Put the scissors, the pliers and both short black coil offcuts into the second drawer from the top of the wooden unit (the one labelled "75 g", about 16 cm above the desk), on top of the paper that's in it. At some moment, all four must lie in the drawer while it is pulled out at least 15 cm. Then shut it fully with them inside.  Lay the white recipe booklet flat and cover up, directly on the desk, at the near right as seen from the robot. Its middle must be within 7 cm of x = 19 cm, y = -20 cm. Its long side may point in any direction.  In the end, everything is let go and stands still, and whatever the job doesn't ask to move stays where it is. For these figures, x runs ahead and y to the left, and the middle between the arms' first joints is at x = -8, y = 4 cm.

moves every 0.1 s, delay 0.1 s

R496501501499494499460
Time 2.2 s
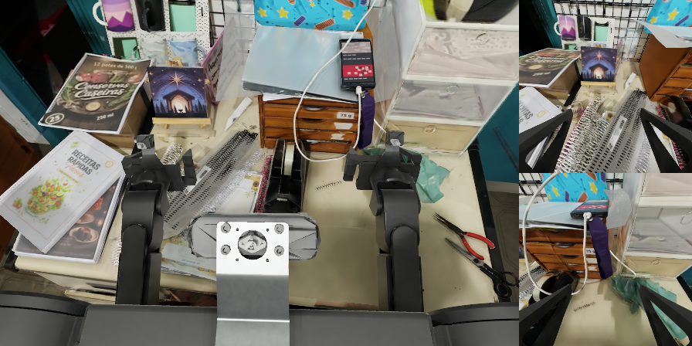C558 R557662364503536593600501496099e564674248 L443665368503537593600498498099e428674251

R492501501497488498460
R493501503496481496460
R491501506495477495467
R492503507494475493484
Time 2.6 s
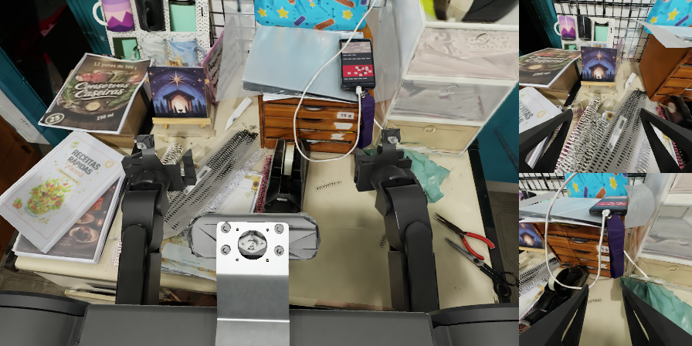C558 R552662364484540590599501517043e573672250 L443665368503537593600498498099e428674251

R489504507494474494495
R491506508494474494500
R491509508493474494500
R493514507493475493500
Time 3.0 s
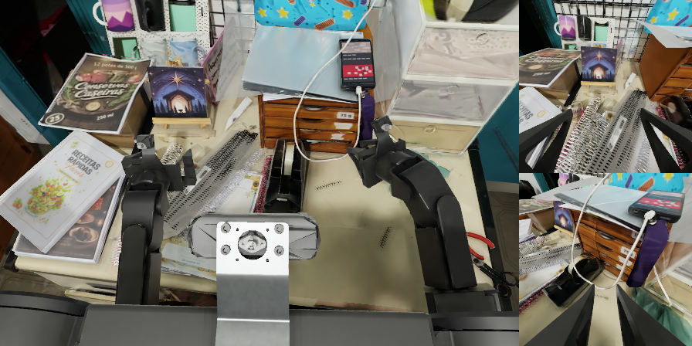C558 R546662366454548575584498553031e590664260 L443665368503537593600498498099e428674251

R494516507493475493500
R496523506493475492500
R499527507493476491500
R503537505493477490500
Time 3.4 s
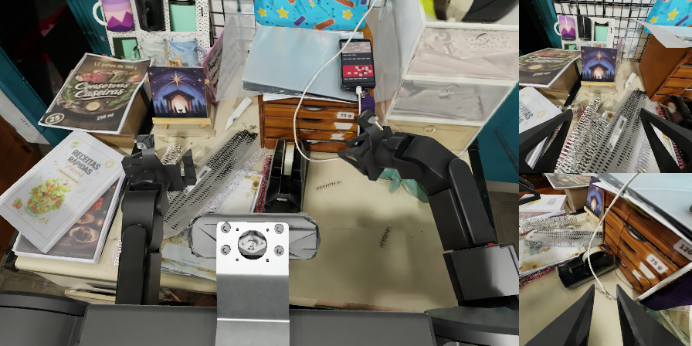C558 R541667368435558549557496582031e600654275 L443665368503537593600498498099e428674251

R505545504494477489500
R509555503494477487500
R510558503494478487500
R503550503493479489500
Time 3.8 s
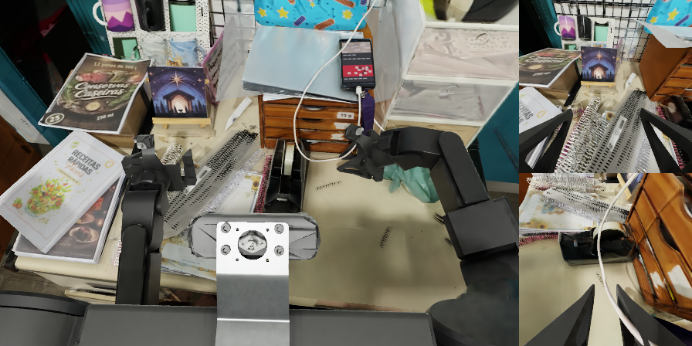C558 R543684368433571521523493597031e601645291 L443665368503537593600498498099e428674251

R491541500493478491500e481472550
R489528500496482493500e487468544
R497521498497486492500
R500514496498492495500
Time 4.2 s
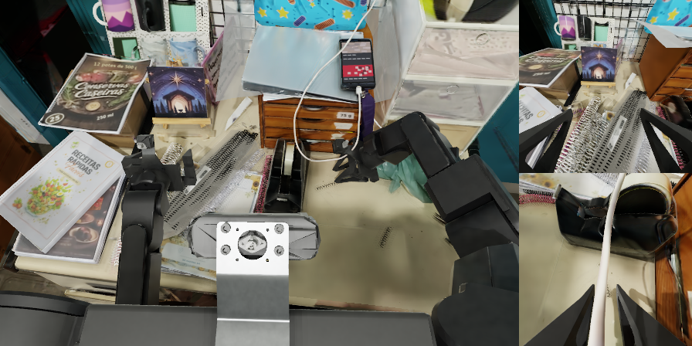C558 R541698369439579499495498600031e597636307 L443665368503537593600498498099e428674251

R498508497498497497500
R495502499
R495500500
R495500500
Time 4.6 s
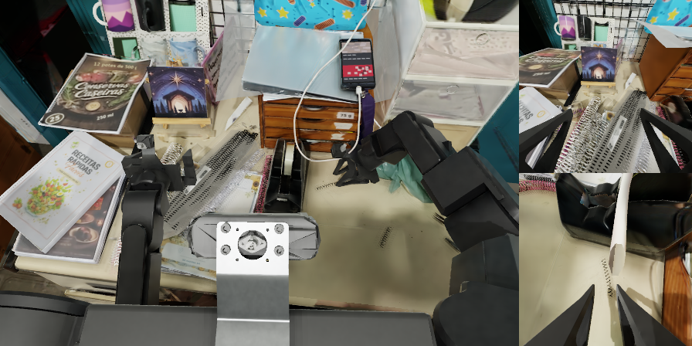C558 R542701368441581495491499600031e595633310 L443665368503537593600498498099e428674251

R495500500
R496500500
hold
hold
hold
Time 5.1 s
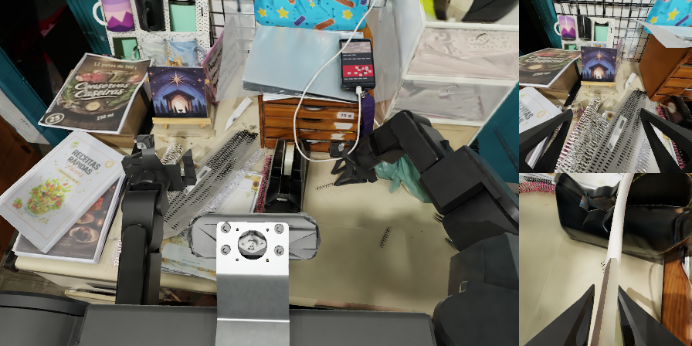C558 R541701368441581495491499600031e595633311 L443665368503537593600498498099e428674251

hold
R496507499
R492513499500501500500
R491512497
R493512496
R498514495e498498503
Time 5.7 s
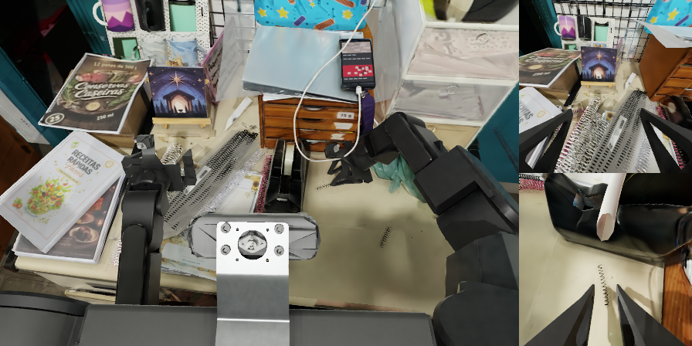C558 R539703369442581496491498600031e593634312 L443665368503537593600498498099e428674251

R499514494e499497503
R500510495
R501506501
R500506501
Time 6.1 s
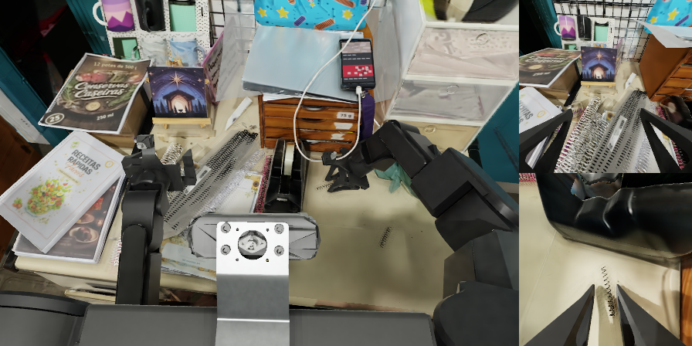C558 R538708368442581495491500600031e592633313 L443665368503537593600498498099e428674251

R499508499
R499506499
R499505499
R499504499
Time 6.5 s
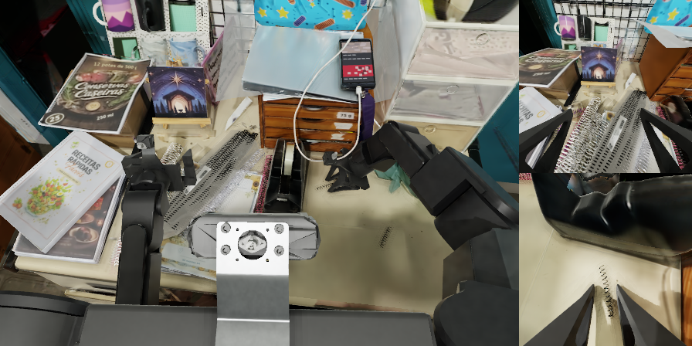C558 R538709368441580495491500600032e591633314 L443665368503537593600498498099e428674251

R499505498
R498504499
R499504498
R499504498
R499505498
R499504499
R499504499500501499474
R499504498500501499474
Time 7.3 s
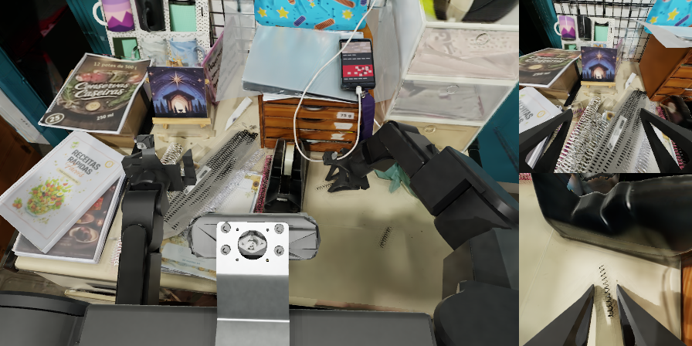C558 R538709368441581495491500600026e591633314 L443665368503537593600498498099e428674251

R498502499500501500486
R497502497
R497502497
R497502497
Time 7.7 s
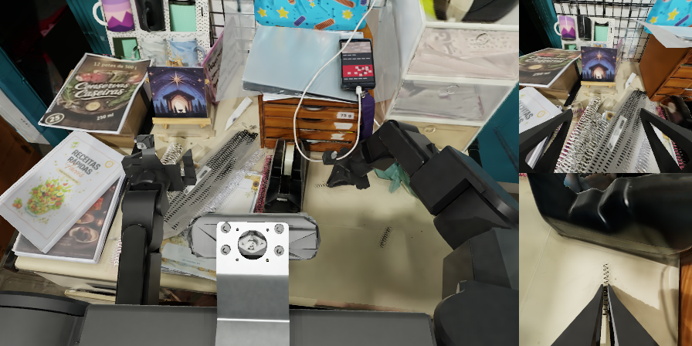C558 R539709369442582496492499600006e591633314 L443665368503537593600498498099e428674251

R498494497500500502506
R498487497e508495499
R501477490500503501500e521503483
R509472482501505498500
